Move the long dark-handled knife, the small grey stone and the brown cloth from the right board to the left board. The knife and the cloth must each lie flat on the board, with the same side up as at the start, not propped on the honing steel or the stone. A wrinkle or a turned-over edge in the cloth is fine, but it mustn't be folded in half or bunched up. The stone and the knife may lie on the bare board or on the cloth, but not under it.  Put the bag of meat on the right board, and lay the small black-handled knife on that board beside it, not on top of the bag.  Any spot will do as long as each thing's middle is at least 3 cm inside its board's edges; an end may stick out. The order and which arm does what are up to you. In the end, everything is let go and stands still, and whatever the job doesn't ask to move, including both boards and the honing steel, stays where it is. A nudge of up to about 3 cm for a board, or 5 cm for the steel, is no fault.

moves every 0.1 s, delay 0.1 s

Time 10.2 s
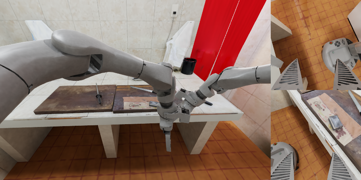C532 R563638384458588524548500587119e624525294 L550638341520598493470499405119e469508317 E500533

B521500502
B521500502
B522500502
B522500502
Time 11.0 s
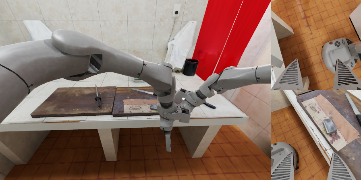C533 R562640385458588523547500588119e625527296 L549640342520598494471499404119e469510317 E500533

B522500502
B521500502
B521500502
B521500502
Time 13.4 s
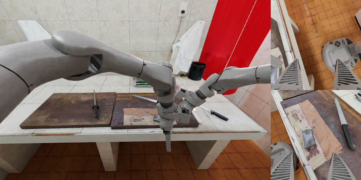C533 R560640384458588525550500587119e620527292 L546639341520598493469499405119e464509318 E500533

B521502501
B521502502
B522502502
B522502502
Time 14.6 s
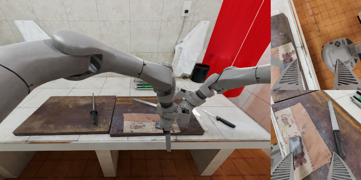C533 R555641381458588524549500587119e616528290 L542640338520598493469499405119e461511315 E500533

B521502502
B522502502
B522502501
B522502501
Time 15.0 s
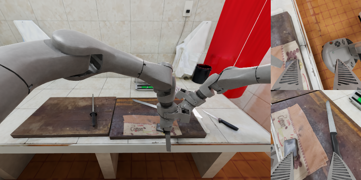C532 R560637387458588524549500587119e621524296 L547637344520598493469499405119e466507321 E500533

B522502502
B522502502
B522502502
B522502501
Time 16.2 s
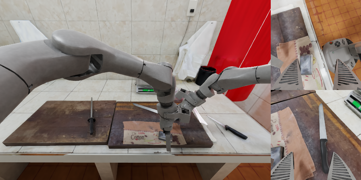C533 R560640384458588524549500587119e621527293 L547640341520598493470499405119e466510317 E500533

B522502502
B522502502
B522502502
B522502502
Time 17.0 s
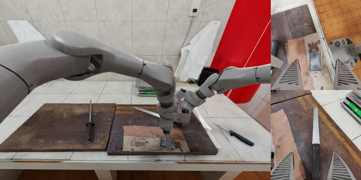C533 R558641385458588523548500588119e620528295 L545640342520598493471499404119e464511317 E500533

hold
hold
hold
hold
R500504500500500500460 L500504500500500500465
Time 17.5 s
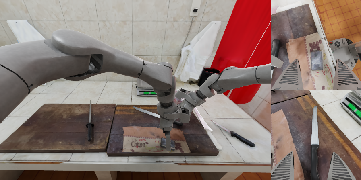C533 R558641385458588523548500588119e620528295 L545640342520598493471499404119e464511317 E500533

R500508501500499500460 L499508500500500500465
R500510501499499500466 L498510500500500500483
R500510500499500500491 L498510500
R498508500 L499509501
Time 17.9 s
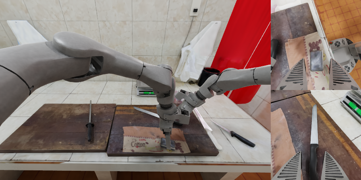C533 R559643385458588523548500588068e619529296 L545643341520598493471499404082e464512317 E500533

R498507500 L498509501
R498506501 L499508501
R498505501 L499507501
R498505501 L499506501
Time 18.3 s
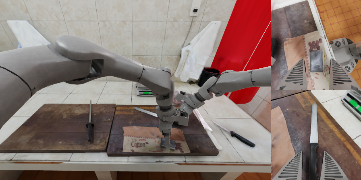C533 R559646385458588523548500588065e619530296 L545645342520598493471499404083e465514318 E500533

R498504501 L499506500
R498504501 L499506501
R497503501 L499506501
R497503501 L498505501
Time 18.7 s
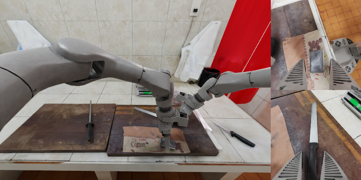C533 R559648386458588523548500588065e618531297 L545647342520598493471499404083e465515318 E500533

R498503501 L499505500
R498503500 L499505500
R498503500 L499505501
R498503501 L499504501
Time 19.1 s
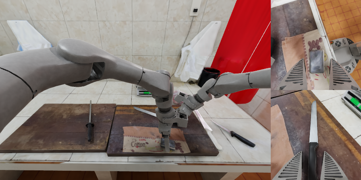C533 R559649386458588523548500588065e618532297 L544648342520598493471499404083e465516318 E500533

R498503501 L499504501
R497503500 L498505500
R497503500 L498505500
R498502501 L499505500
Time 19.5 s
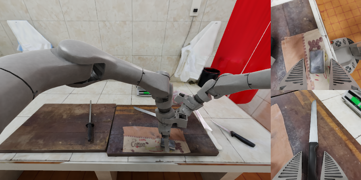C533 R559650386458588523548500588065e618532297 L544649342520598493471499404083e465516318 E500533

R498502501 L499504501
R498502501 L499504501
R497502500 L499503500
R497501500 L499502500
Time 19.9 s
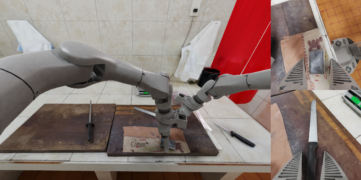C533 R559651386458588523548500588065e618533298 L544650342520598493471499404083e465517318 E500533

R497500500 L499502501
R498500500 L499502500
R498500500
hold
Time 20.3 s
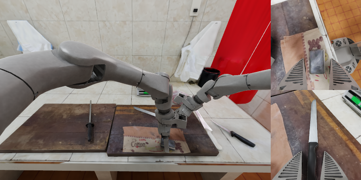C533 R558651386458588523548500588065e618533298 L544650342520598493471500404083e465517318 E500533

hold
hold
hold
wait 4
R500500500500499500460 L499500501501500501460
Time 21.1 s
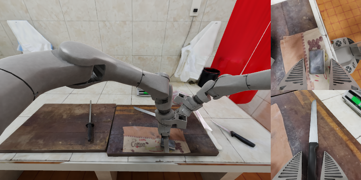C533 R558651386458588523548500588065e618533298 L544650342520598493471499404083e465517318 E500533

R500500500500499500460 L499500501501500501460
R500500500500500500460 L500500500500500500460
R500500500500500500472 L500499500500500500460
R500500500500500500472 L500499500500500500460
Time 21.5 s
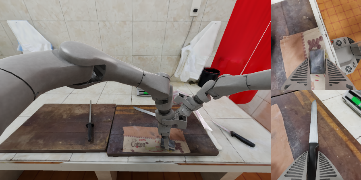C533 R558651386457588523548500588028e618533298 L544651342519598494471500404050e465517318 E500533

R500500500500500500472 L500500500500500500460
R500495500 L500494500
R500490500 L500488500
R501486500 L501484500
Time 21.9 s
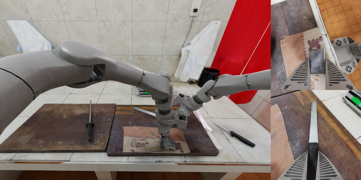C533 R558650386457588523548500588028e618533298 L544649342519598494471500404050e465516318 E500533

R502485501 L501483500
R502485501 L500483500
R502486500 L500483500
R502487499 L500483501
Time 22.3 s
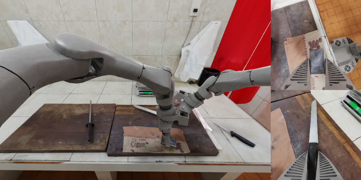C533 R557644386457587523547500588028e618530297 L544643342519598494471500404050e464512317 E500533

R503487499 L500483501
R503492499 L500489500
R503493499 L500489500
R503492498 L500486499
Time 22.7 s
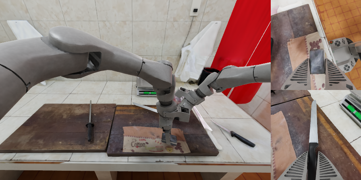C533 R557639387457587523547500588028e619528296 L544638342519598494471500404050e463508317 E500533

R503489499 L501483500
R503489499 L501483500
R503489499 L500483500
R503490498 L500483500
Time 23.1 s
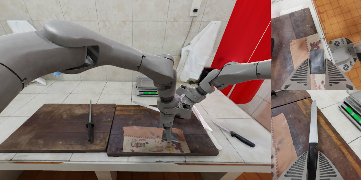C533 R557635387457587523547500588028e619526295 L544632342519598494471500404050e463505316 E500533

R503490498 L500484501
R502490498 L501484500
R502493499 L501488500
R502497499 L500494500
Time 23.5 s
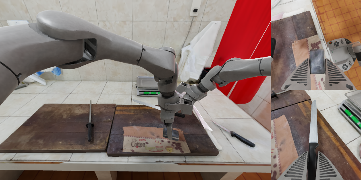C533 R558631387457587523547500588028e620524295 L544627342519598494471500404050e462502315 E500533

R502500498 L500498500
R502501498
R502501498
hold
hold
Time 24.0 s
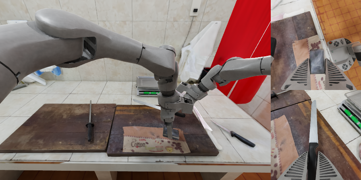C533 R558631386457587523547500588028e620524295 L544626342519598494471500404050e462501315 E500533

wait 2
B501507500
B501512500
B502516500
B502520500
B502521500
B501522500
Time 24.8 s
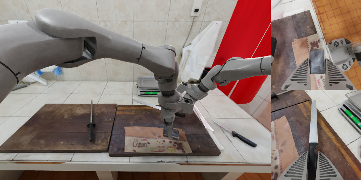C533 R560630381458587524550500587028e620522288 L545625337519598494468500405050e462500312 E500533

B501522500
B501522500
B501522501
B501522501
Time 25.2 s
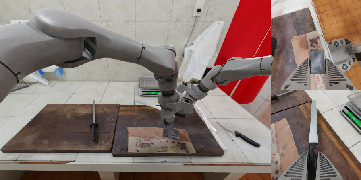C532 R560631386458587524549500587028e620523293 L545626342519598494469500405050e462501316 E500533

B501523501
B501523500
B501523500
B500522500
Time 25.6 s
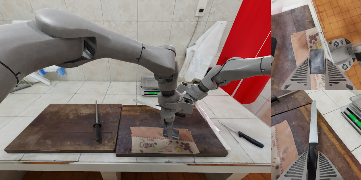C533 R560627386458587523549500587028e621520294 L546622342519598494470500405050e463498316 E500533

B500522500
B500522501
B500522501
B500522500
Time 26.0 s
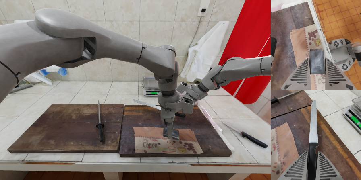C533 R559630383458587524551500586028e617523289 L543625339519598493468500405050e460500314 E500533

B500522500
B500522500
B499522500
B499523501
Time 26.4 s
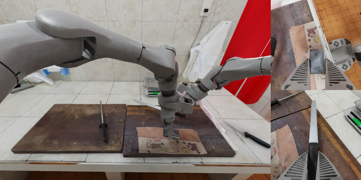C533 R562627388457587523548500588028e623520296 L547622344519598494470500404050e465498317 E500533

B499523501
B499523500
B499523500
B499522500
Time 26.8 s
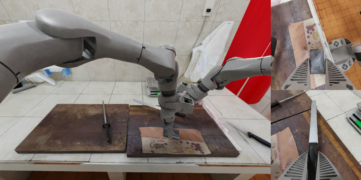C533 R558630383458587524549500587028e618523290 L543625339519598494469500405050e461500313 E500533

B499522500
B500522501
B500522500
B500522501
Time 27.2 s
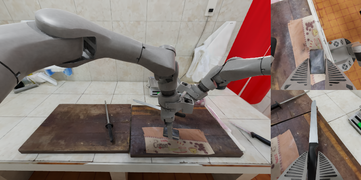C533 R559632385458587524549500587028e619525292 L544627341519598494469500405050e461502315 E500533

B499522501
B499522500
B499523500
B499523500
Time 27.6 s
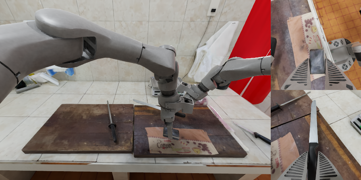C533 R558634381458587524549500587028e619527288 L543629337519598494469500405050e461505311 E500533

B499523500
B499522500
B499522501
B500522501
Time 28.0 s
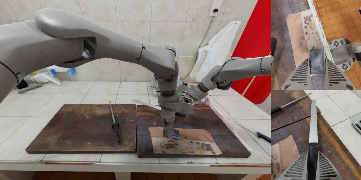C534 R562634384458587524549500587028e622527291 L547629340519598494469500405050e464504314 E500533

B500522501
B500522500
B499522500
B499522500
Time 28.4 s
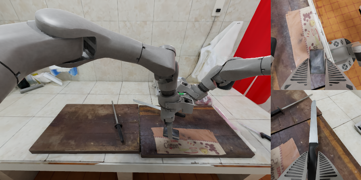C532 R559630389458587524549500587028e620523296 L545625344519598494469500405050e462500318 E500533

B499522500
B499523500
B499523501
B499523501
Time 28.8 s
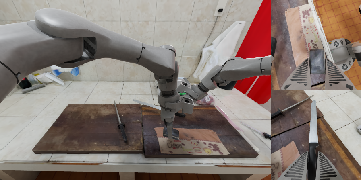C532 R564633386458587523549500587028e625526294 L550628342519598494469500405050e467503316 E500533

B500523500
B500522500
B500522500
B499517500
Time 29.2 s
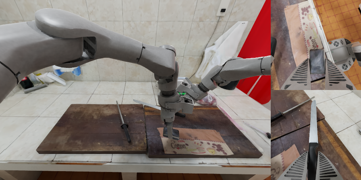C533 R560629384458587524549500587028e621522291 L545624340519598494469500405050e463500314 E500533

B499512500
B499508500
hold
hold
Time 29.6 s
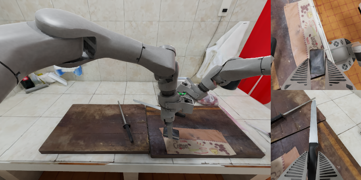C533 R562628382457587523548500588028e623521290 L548623338519598494470500404050e465498311 E500533

hold
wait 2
L484503519499494501490e494501502
L441510568498476501490e476503505
L380516618498456501490e454506508
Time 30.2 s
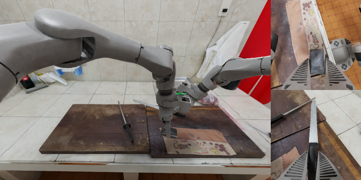C532 R560626387458587524549500587028e620519295 L535624353519598494482497402050e458497318 E500533

L411508587500468500490e465504505
L382505586502463499490e458506502
L330508590501451499490e445510499
L366503569503464501490e459508498
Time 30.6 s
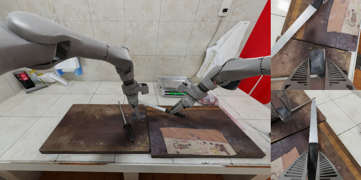C532 R560626387458588524549500587028e620519294 L480628392517598505541498409050e444500319 E500533

L390500538503472499490e466506496
L407501524502477499490e472505495
L434499518503486501490e482504497
L488499504501497499490
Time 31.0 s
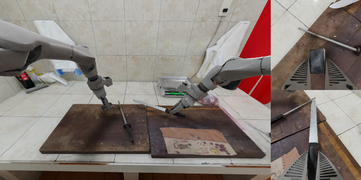C532 R560626387458588523549500587028e620519294 L446629401515598513566500425050e432502318 E500533

L501500502
hold
hold
hold
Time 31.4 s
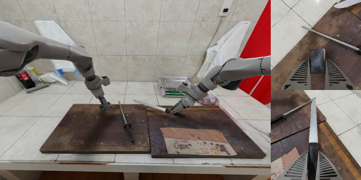C532 R560626387458588523549500587028e620519295 L445628402516598514567500426050e431502318 E500533

R497499501e499499501
R488497504502500501490e498499503
R475493509504500503490e497499504
R460488513506499506490e495498506
R446483516507499508490e493498509
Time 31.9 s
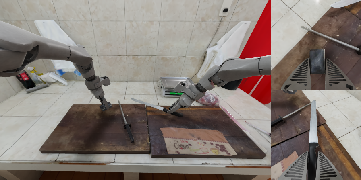C532 R552624390455585527549498587028e619518296 L445629402516598513567500425050e431502318 E500533

R437481515508501509490e491498510
R431478515508502511490e490498511
R427475513508503512490e489498512
R425472512507505512490e487498514
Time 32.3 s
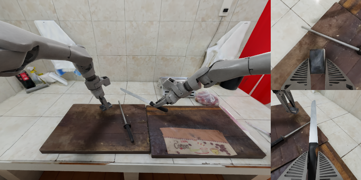C532 R527616397445574538553496584028e616517300 L445629402516598513567500425050e431502318 E500533

R426472507505508512490e486498514
R432474504504510512490e485498514
R439479500502511512490e484498514
R447483497500513511490e483499514
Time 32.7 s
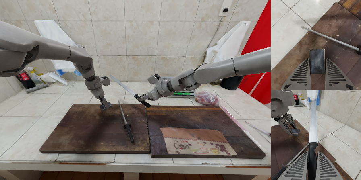C532 R504607399441564549564501577028e611516305 L445629402516598513567500425050e431502318 E500533

R456489492497515509490e482499514
R467498486495517506490e482500514
R478507481493517503490e481500513
R488515474491517501490e481501512
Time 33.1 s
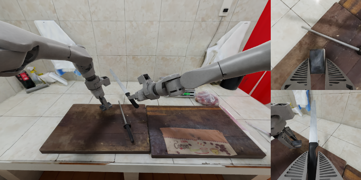C532 R490605397448561560580511559028e604516310 L445629402516598513567500425050e431502318 E500533

R497521469490517498490e482501511
R505526463489517496490e482501511
R512528458488516494490e483501510
R517527456488514493490e484501508
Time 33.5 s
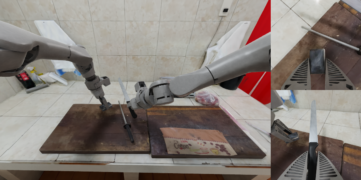C532 R493616382470574560594514531028e597516315 L445629402516598513567500425050e431502318 E500533

R520525455489512492490e485502507
R522522457491511491490e486502506
R521518460492509491490e488502506
R518513466493507493490e490502504
